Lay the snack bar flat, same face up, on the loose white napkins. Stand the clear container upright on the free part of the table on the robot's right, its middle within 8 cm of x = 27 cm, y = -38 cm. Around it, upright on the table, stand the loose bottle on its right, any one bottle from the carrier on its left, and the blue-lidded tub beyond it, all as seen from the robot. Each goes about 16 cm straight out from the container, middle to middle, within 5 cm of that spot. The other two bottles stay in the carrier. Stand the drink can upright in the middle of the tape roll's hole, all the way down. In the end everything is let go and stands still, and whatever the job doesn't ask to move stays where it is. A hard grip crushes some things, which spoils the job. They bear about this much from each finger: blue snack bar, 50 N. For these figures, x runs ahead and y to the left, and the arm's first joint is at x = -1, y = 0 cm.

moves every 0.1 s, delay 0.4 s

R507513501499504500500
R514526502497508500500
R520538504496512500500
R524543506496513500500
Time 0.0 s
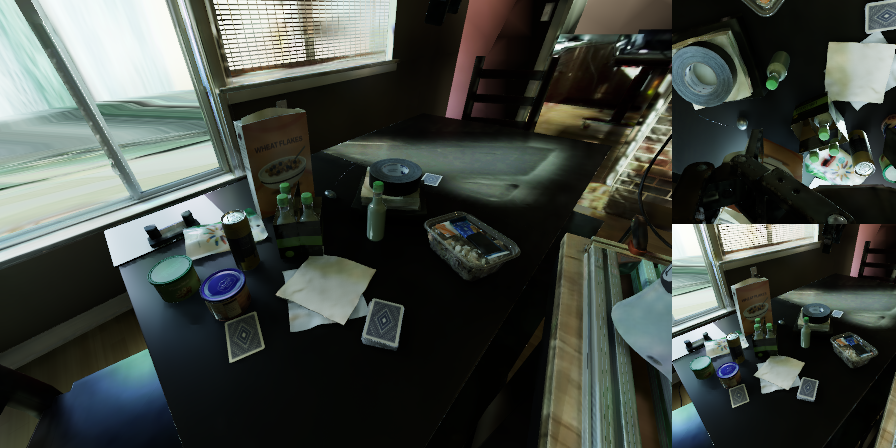C537 R536503357488597522452514413089e643435275

R524544507496514501500
R524543506497515501500
R523542506497515502500
R523542505497515502500
R523543505496515502500
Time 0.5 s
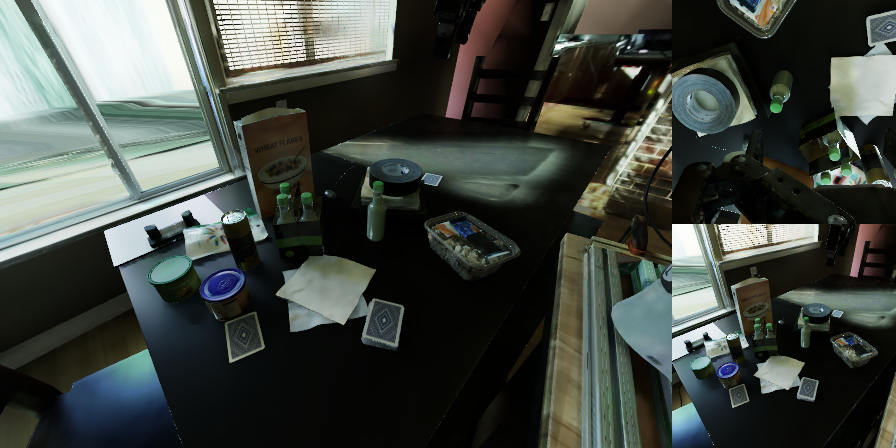C537 R541513357493598518444511418089e643435274

R523543505496515502500
R523543505496515501500
R522543506496515501500
R522543506496515501500
R521544506496515501500
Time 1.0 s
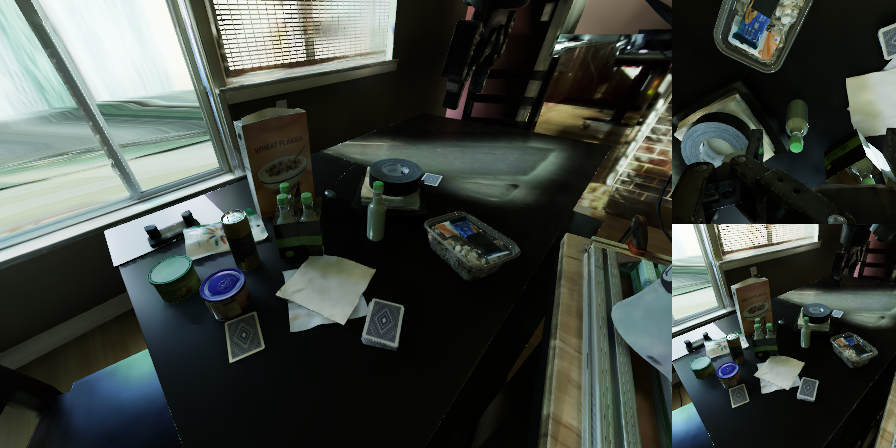C537 R551529359497599515431508428089e641435273

R522544506495515501500
R522544506495515501500
R522544506495516501500
R522544506496516501500
R521544506496516501500
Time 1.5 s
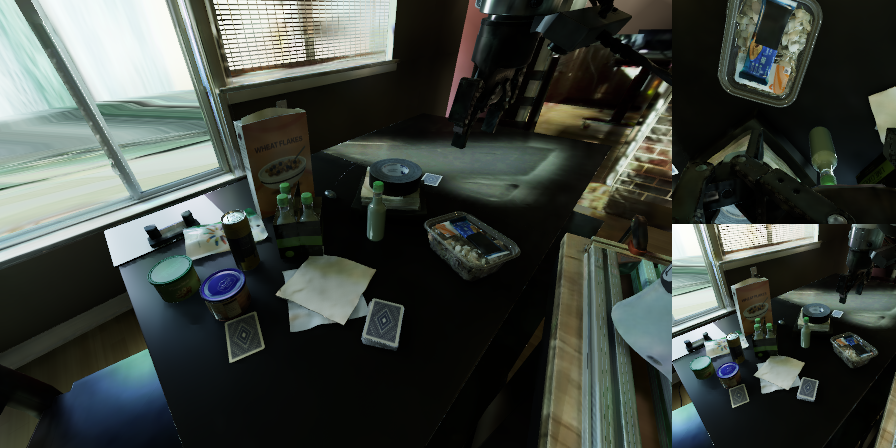C537 R559546360499600510420506440089e636433275

R520542506496514501500
R515532505497511501500
R513527505497510501500
R510523505498509501500
R510520505498509501500
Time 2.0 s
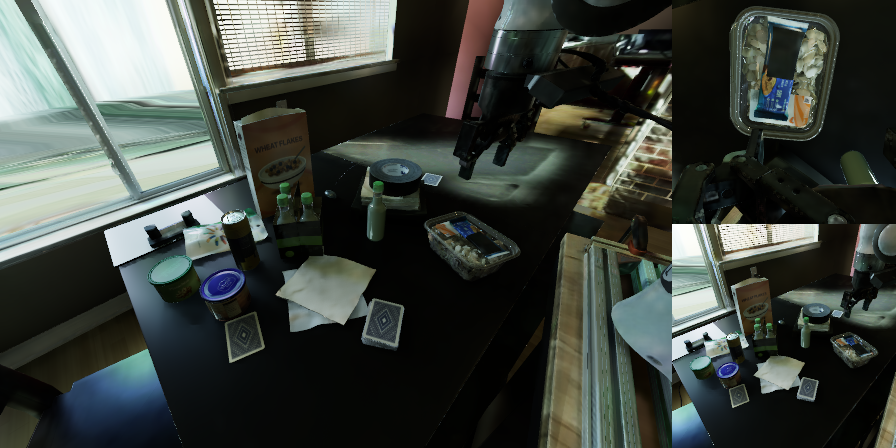C537 R568562361501600504411503455089e629430282

R509518504498508501500
R508516504499507501500
R505511503499506501500
R504509503500505501500
R504508503500505501500
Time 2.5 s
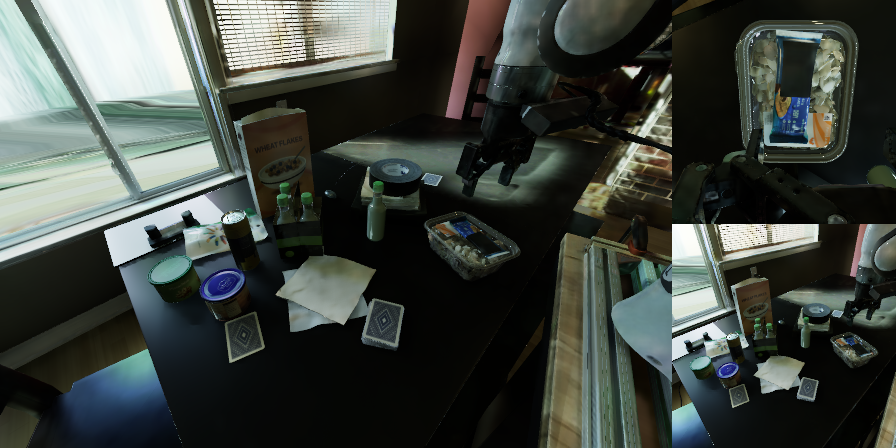C537 R573571362502600501407502463089e622428290

R504508503500505501500
R505509503499505501500
R505509503499505501500
R504506503500505501500
R503504503500504501500
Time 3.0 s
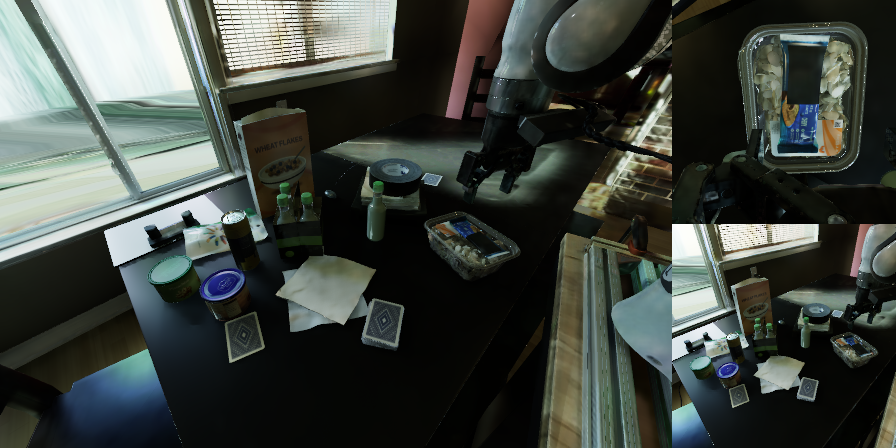C537 R575575363502600499406501467089e619428294

R502502503500503501500
R501500503501503501500
R500500503501503501500
R500500503501503501500
R501500502
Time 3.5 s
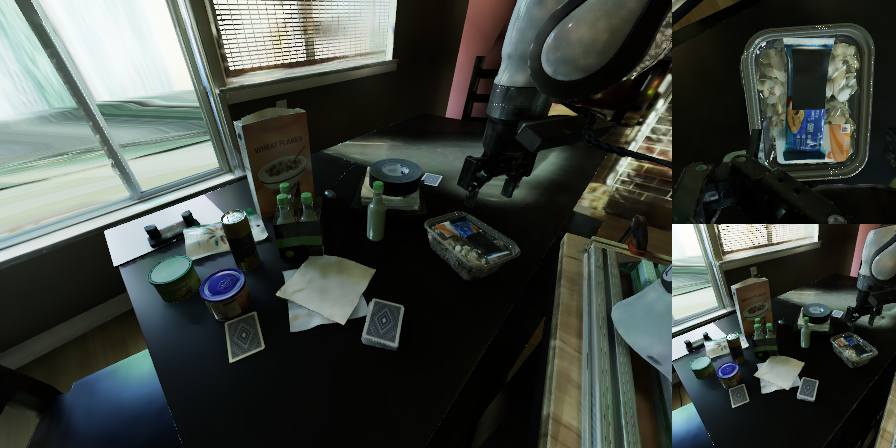C537 R576578363502600498405501469089e618428297

hold
hold
hold
hold
hold
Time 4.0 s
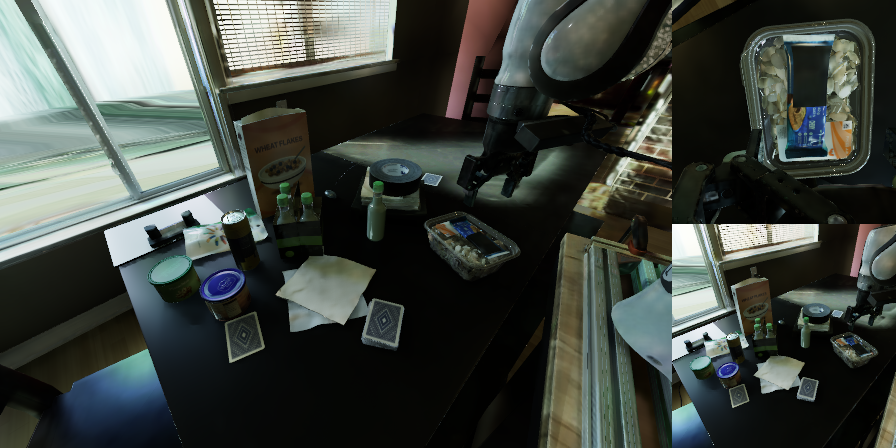C537 R576578363501600499404501471089e618428297

R500515499500499501477
R500529500501499501477
R501528499500498500480
R502534499499498499490
R501533501
R500532502500497500500
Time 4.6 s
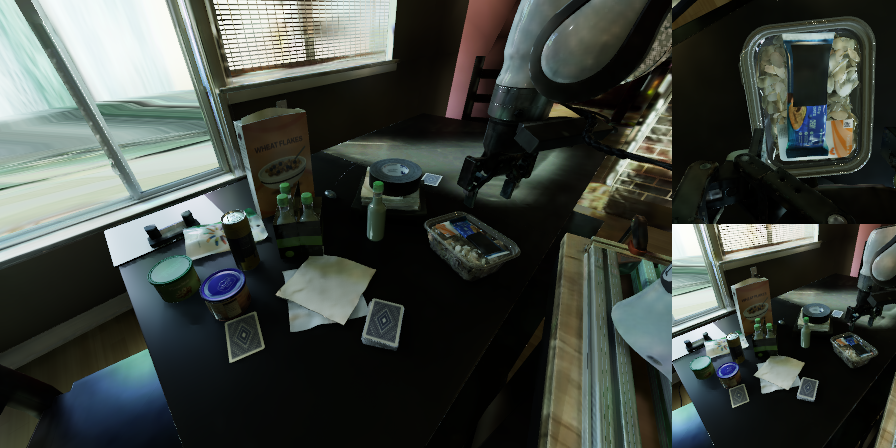C537 R576579364500600500404500472081e617428299

R499524502
R499521503499497500500
R497518503499497500500
R496515504500497500500
R494514504500496499500
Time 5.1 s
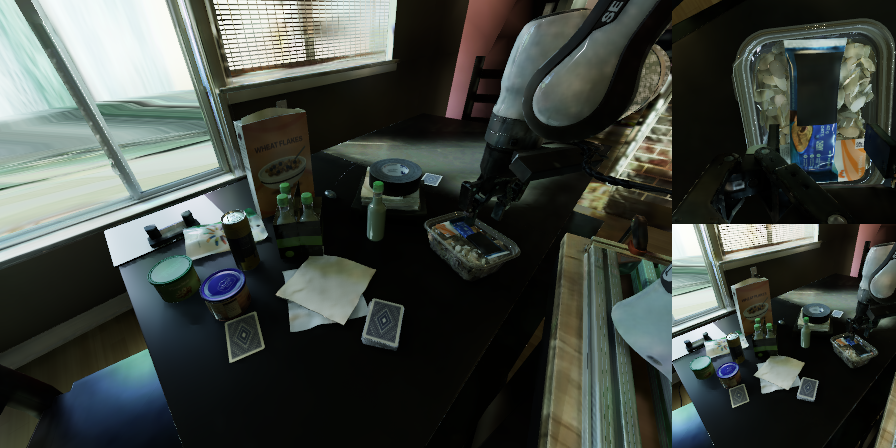C537 R577590363500600500404500473066e608429310

R494513503500496499500
R494512503500496499500
R495512503500497500500
R496511503
R496509503
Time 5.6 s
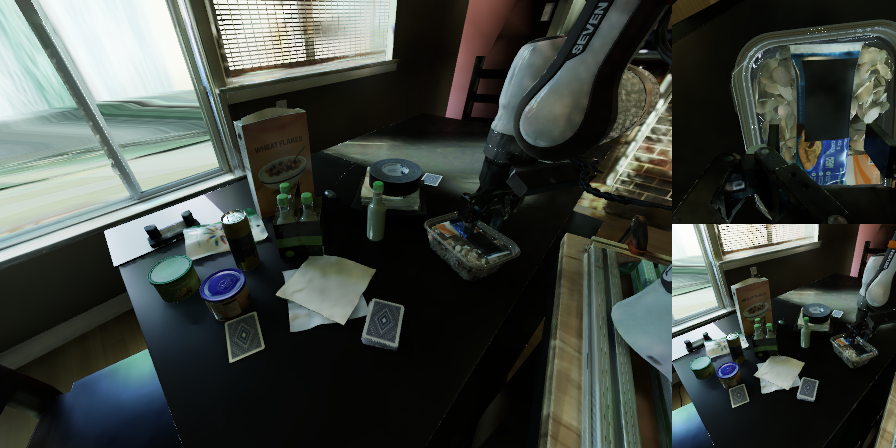C537 R578596363500600500404500473066e603432318

R497506504499497500500
R497503505499497500500
R497501505500497500500
R498500505500497500500
R498500504500497500500
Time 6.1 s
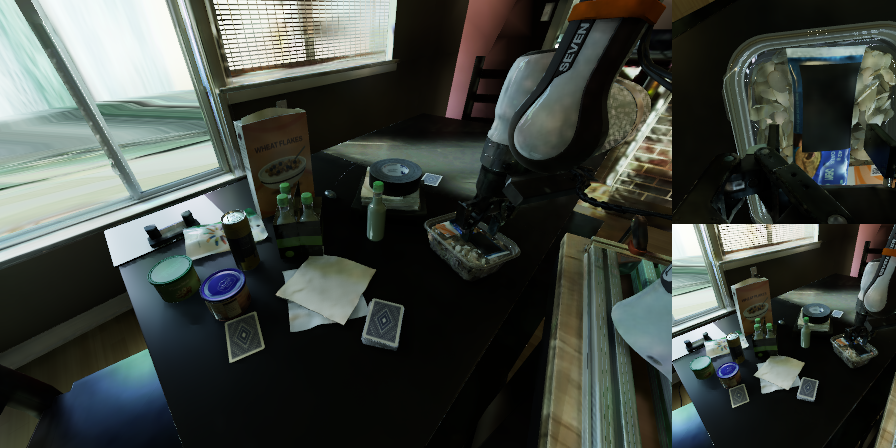C537 R577599362500600500404500473066e600434323

R498500503
R499501502
hold
hold
hold
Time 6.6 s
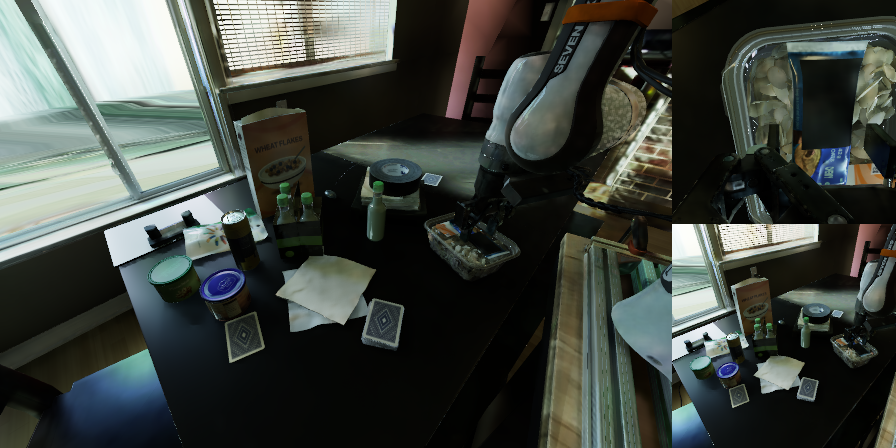C537 R577600363499600501404500471066e599434324

hold
hold
hold
R500499499499500499460
R500499499499500499460
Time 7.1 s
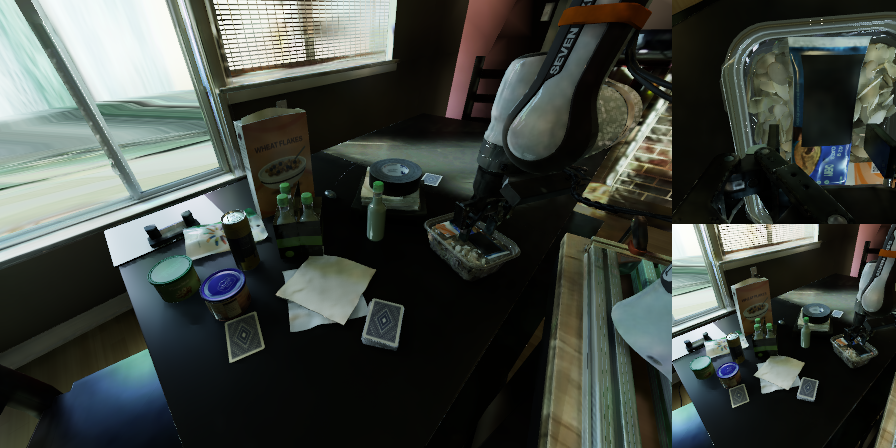C537 R577600364500600501405500470066e599434324

R500499499499500499462
R500499499500500500471
R500499499500500500480
R500499499500500500486
R500499499500500500486
R500499499500500500486
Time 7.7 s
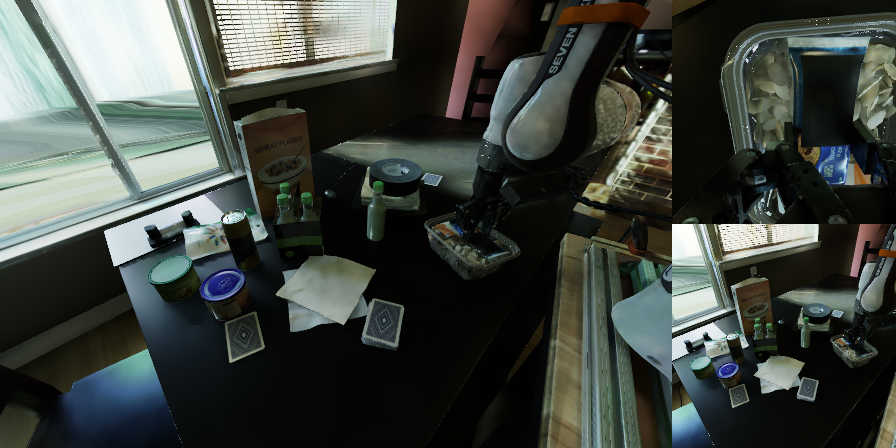C537 R576600364500600500405500470042e599434324

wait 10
R499489499
R498478498
R490471494501499500490
R482466489501498501490
R472472481501496501490
R466480476501494501490
R462489474502493500490
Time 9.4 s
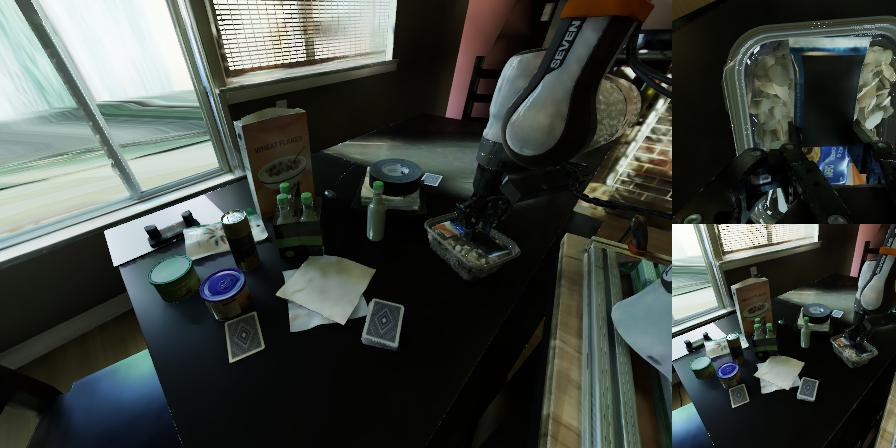C537 R576598363501600499405500470039e600433321

R459495474502493500490
R458501477501493500490
R456504479501493500490
R454508484501493500490
R451512486500493499490
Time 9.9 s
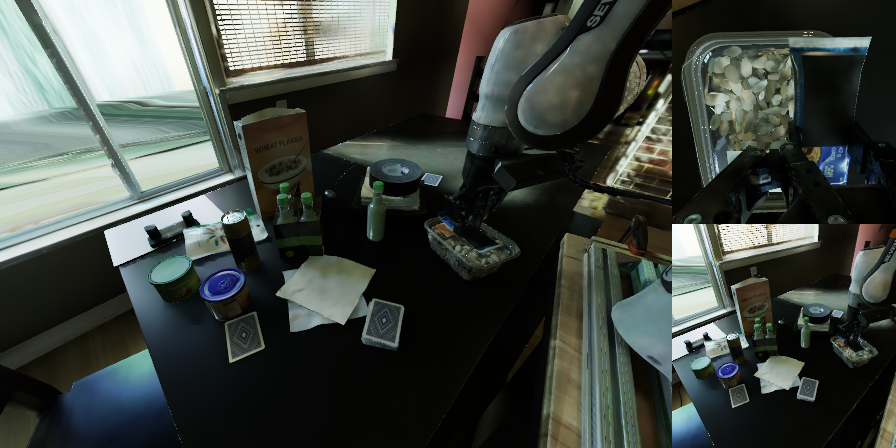C537 R565590356500600499407500464039e605430310

R450517489500493499490
R449521490499493499490
R448524492499493499490
R447525493499493499490
R446526495500493499490
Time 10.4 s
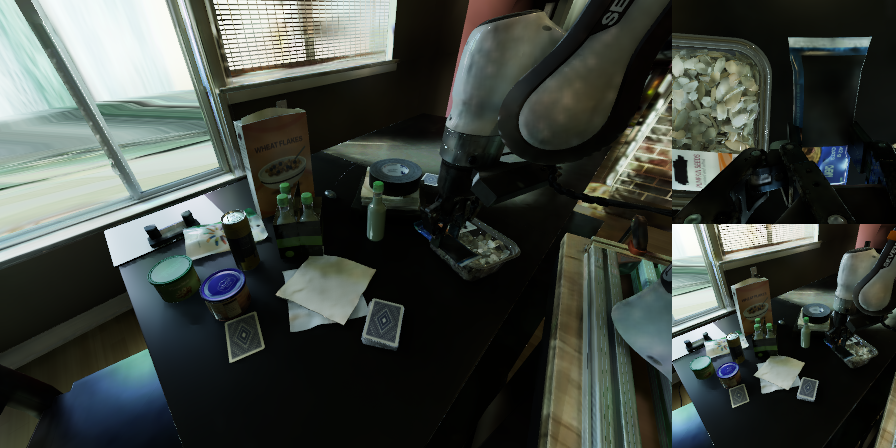C537 R550589348499600501411499455039e600430309

R445526496500493499490
R445526498499493499490
R446527500499493499490
R446527503499493499490
R445527504500492499490
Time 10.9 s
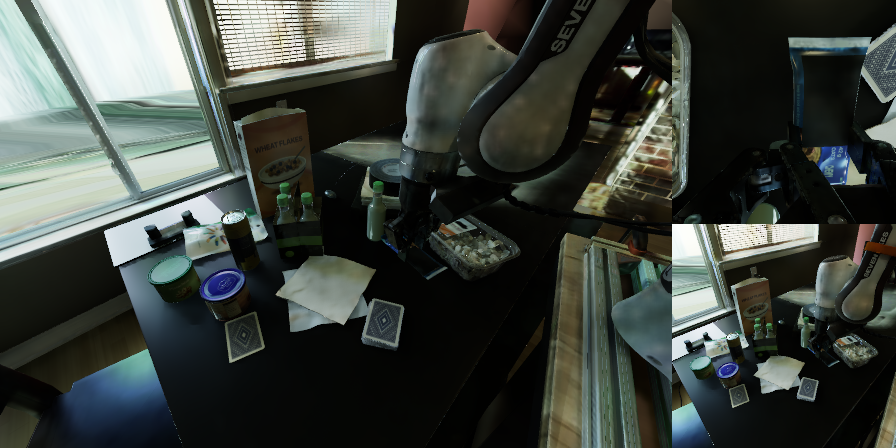C537 R533593344499600501415499447039e589434313

R445527505500492499490
R445528505500492499490
R448529507499493499490
R454529507499494499490
R461528507499494499490
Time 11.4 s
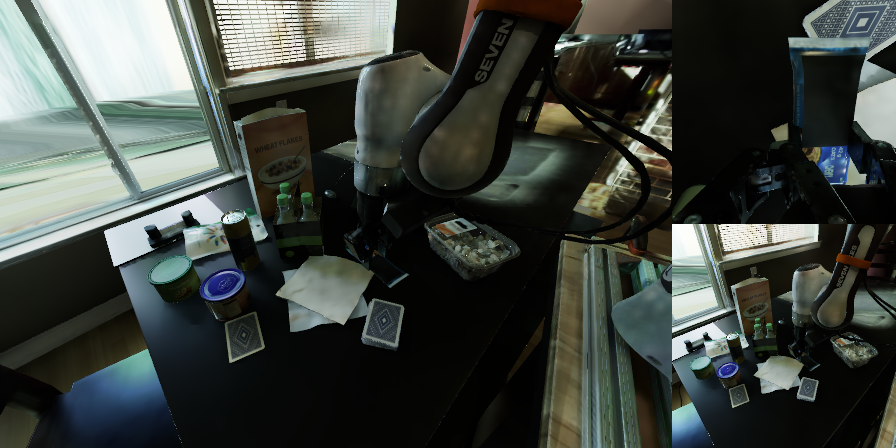C537 R515597344499600500420499439039e578440318

R471531506500495499490
R479531504500495499490
R485531503500496499490
R489529503500496499490
R490527504500497499490
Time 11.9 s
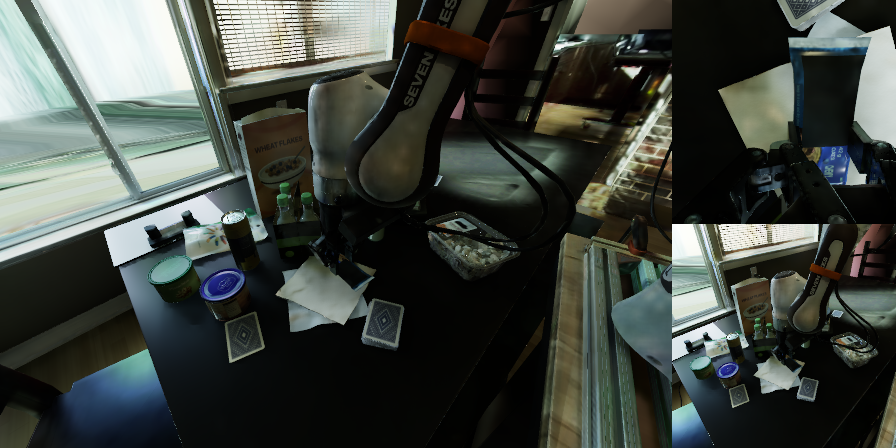C537 R499602346499600500424500435039e568448321

R491525504500497500490
R491524504500497500490
R493522504500497500490
R494521503501497500490
R495520503501497500490
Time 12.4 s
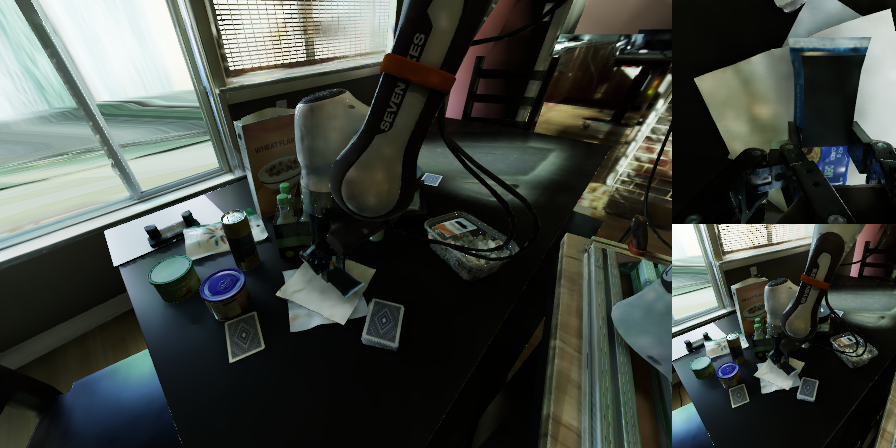C537 R495608346500600500425500433039e563453323

R496518503
R496516503
R496515503
R496515503
R497513502
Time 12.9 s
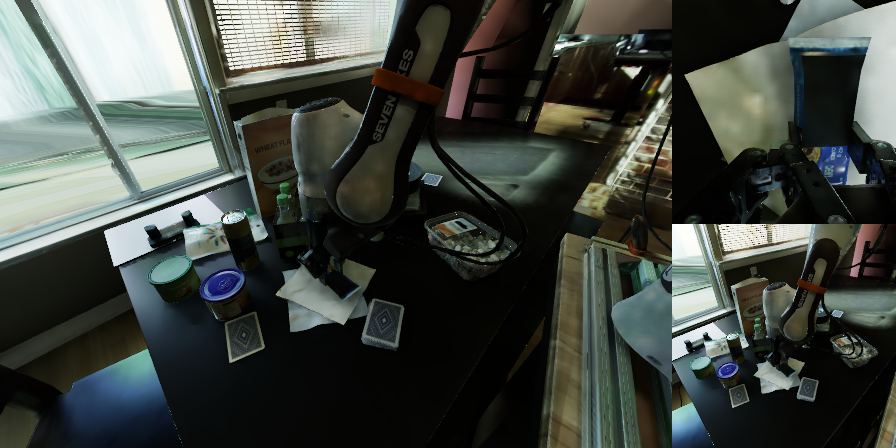C537 R494610346501600500426500433039e561455324

R497510501
R497506501
R498502501
R499499500
hold
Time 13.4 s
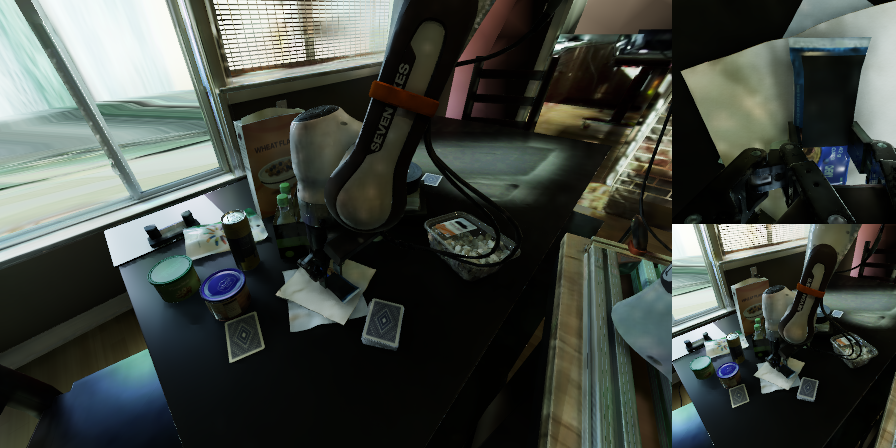C537 R494613347501600500428501431039e560457325

hold
hold
R501499499500501500540
R501499499500500500540
R501499499499500500540
R501499499499500500539
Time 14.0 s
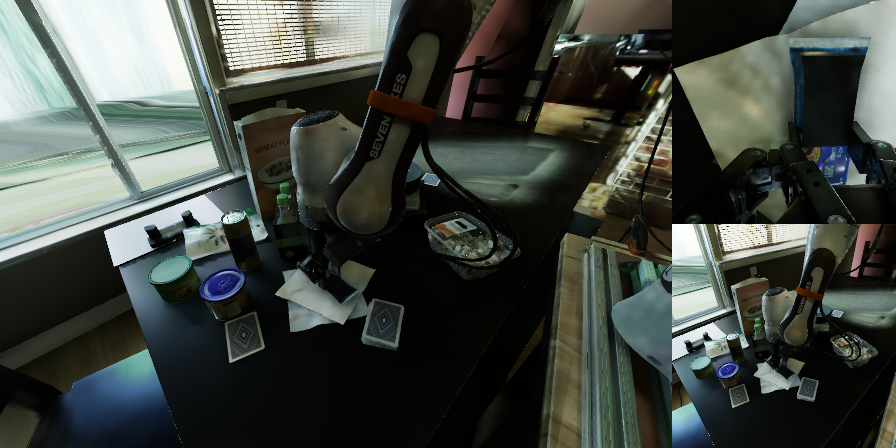C537 R493614347500600500428500431039e559458325

R501499499499500500530
R501499499499500500522
R501499499499500500513
hold
hold
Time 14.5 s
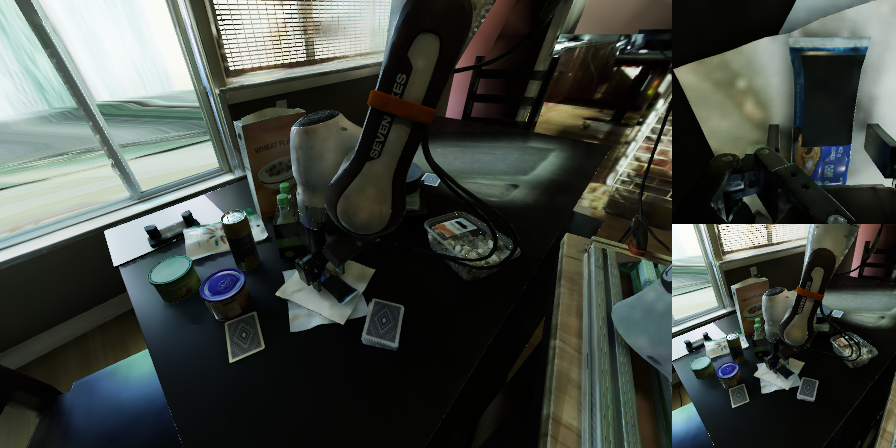C537 R493614347500600500427500431071e559458325

hold
hold
hold
hold
hold
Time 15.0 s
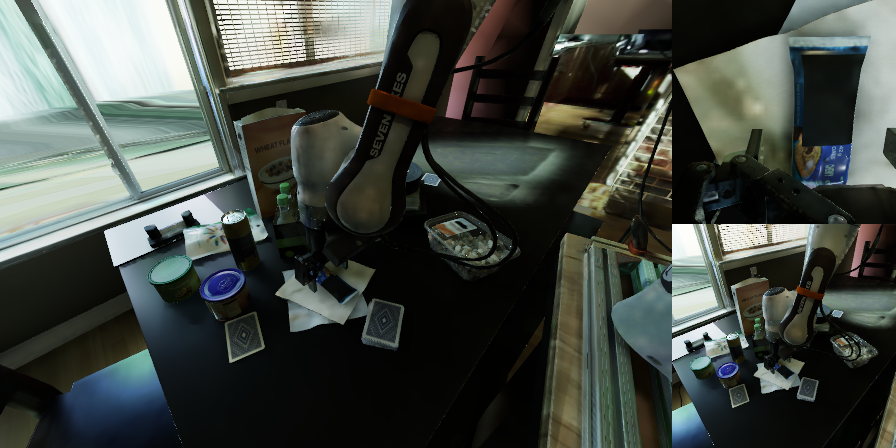C537 R493614347500600500427500432089e559458326

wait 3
R501491500
R500482500
R497469499501499500500
R494457497
R480450493502496502500
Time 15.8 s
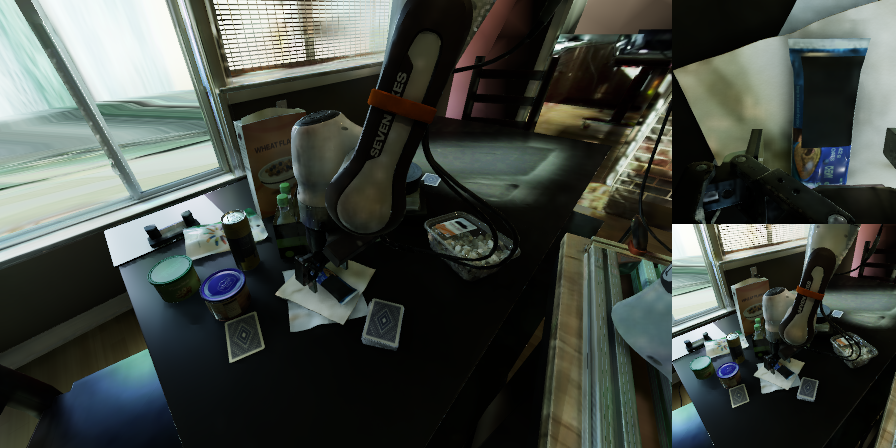C537 R493614347500600500427500431089e559458326

R466447490503492504500
R453447492505489506500
R443450495506487507500
R438452505507485508500
R436453514508484508500
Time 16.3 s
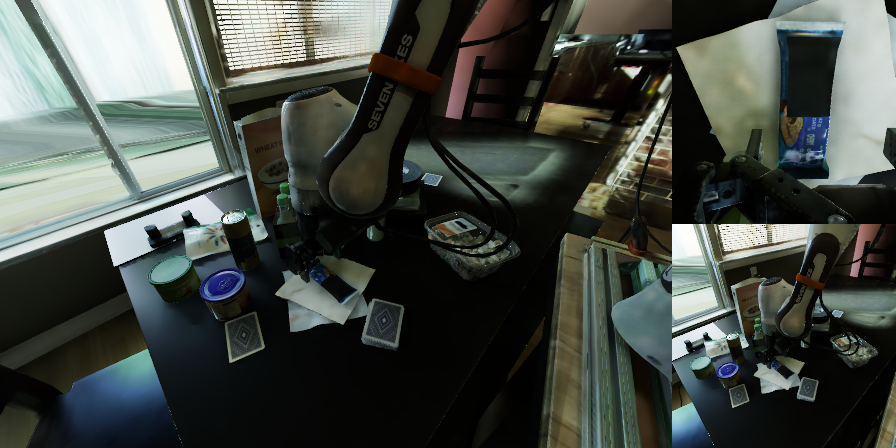C537 R488604347497600501430499429089e563454324

R445461522508485507500
R453468527507487506500
R460476529506488505500
R465482530505490504500
R472490525504492502500
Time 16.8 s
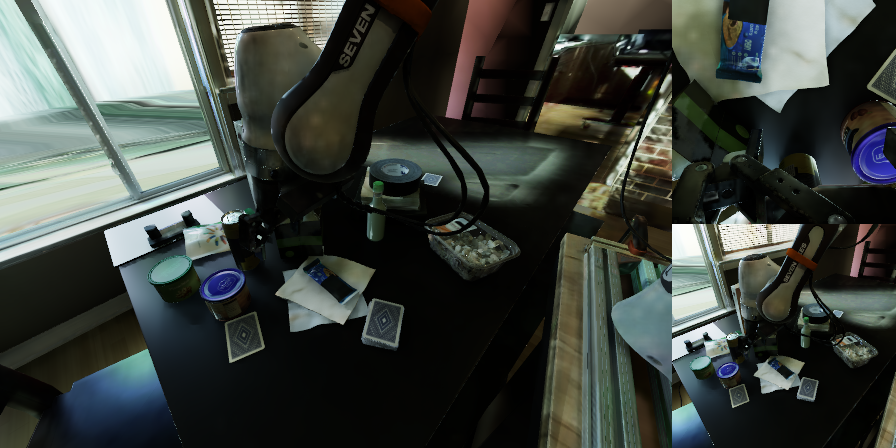C537 R467585347485599506443496418089e565449320

R475495522504493502500
R478498519503494501500
R479498517503495501500
R481498516502495501500
R483499514502496501500
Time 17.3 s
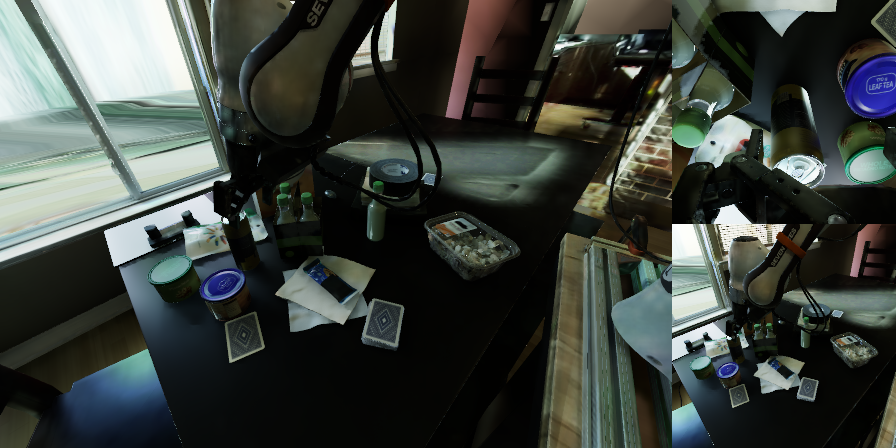C537 R456575356476597510454498411089e565450322

R486501511502497501500
R488501509
R488501508501497500500
R487501509501497500500
R487501510501497500500
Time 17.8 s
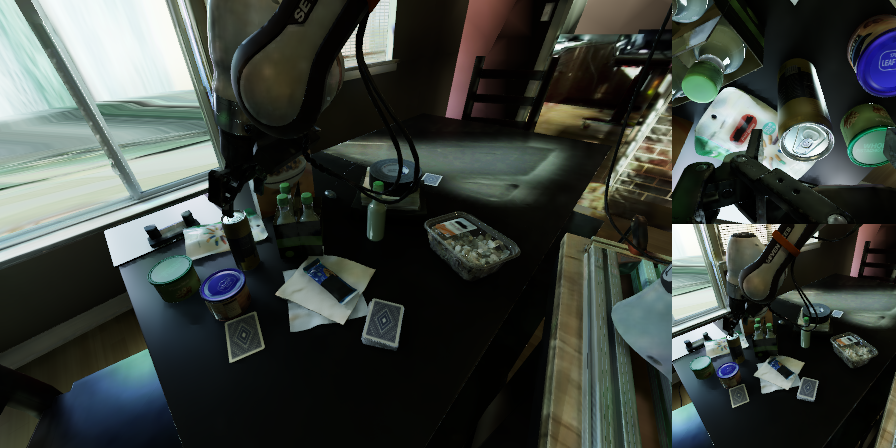C537 R451572361473596511459499409089e565452324

R489502509
R490503506
R492504503
R492504502
R493504502
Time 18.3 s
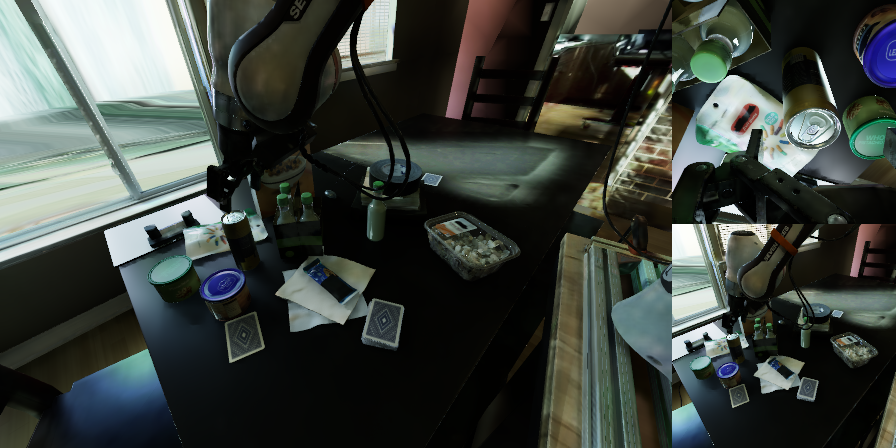C537 R449571364471595511462499408089e564453325

R493504502
R494504502
R496503502
R498502501
hold
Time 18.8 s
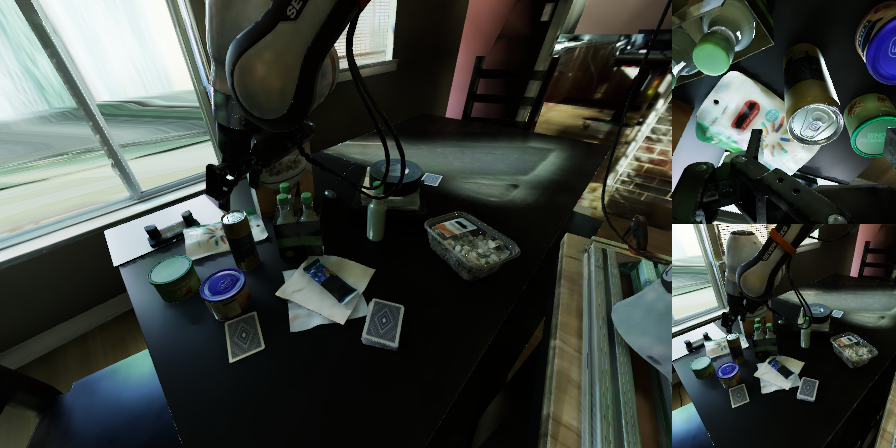C537 R448571365471595511462499407089e564453326

hold
hold
hold
hold
hold
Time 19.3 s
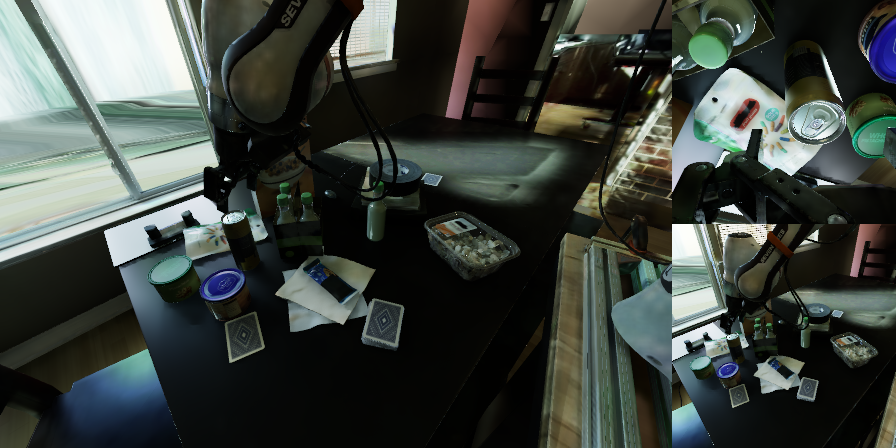C537 R447572365472595511463500407089e563455327

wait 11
R496513500
R492524501
R490527501
R487531503
R483531507
R481528509502500503500
R480526510502500504500
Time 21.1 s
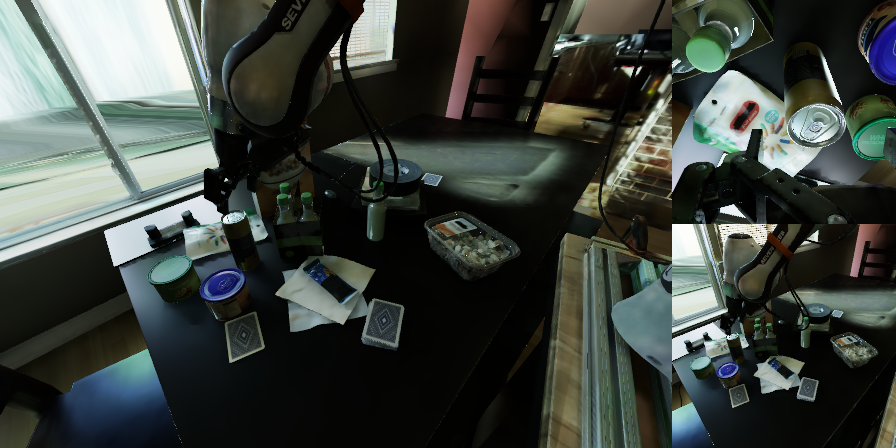C537 R447574365473596511462500407089e562456327

R480523509502500504500
R482518508501500503500
R482515508501500503500
R483514508502500503500
R484515508502500503500
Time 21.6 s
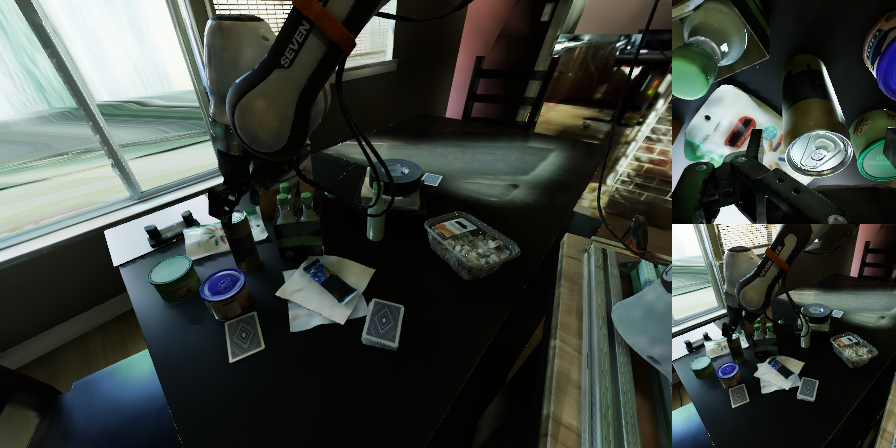C537 R446582365474596510463500407089e559460328

R484517507502500503500
R485516507501500503500
R485513507501500503500
R486510507502500503500
R487508507502499503500
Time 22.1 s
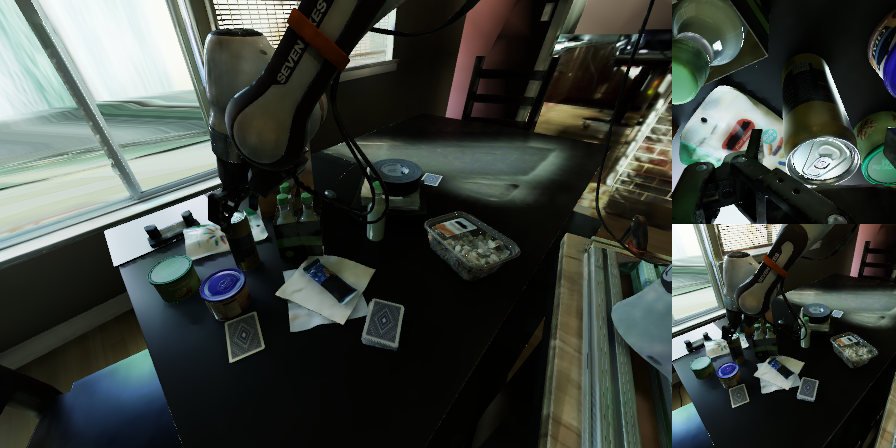C537 R445585365474596510462500407089e557463329

R487507506502499503500
R488508506501500503500
R490508505501500503500
R493507504
R496504502
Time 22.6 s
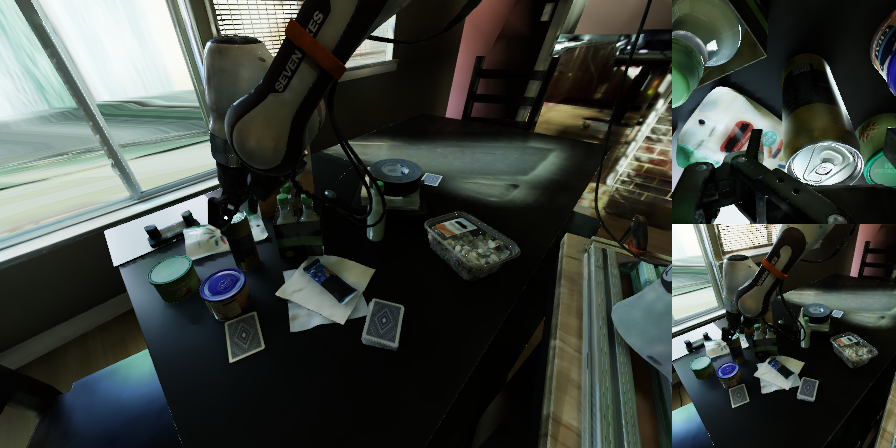C537 R444587366474596510462500407089e556465329

R498500501
R499497500
R501497499
R502498499
R503499499
